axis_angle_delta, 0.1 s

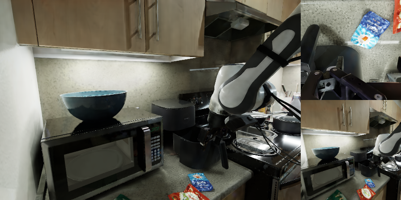R 500 -34 171, 25 -2 -97, 8 100 0, 87. Camera 167 500 468, 81 -57 -15, -58 -81 -3

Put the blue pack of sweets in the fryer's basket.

position: 1.1 2.2 -3.7; rotation: 0.07 0.26 -0.96 11.6; gripper: 8.6
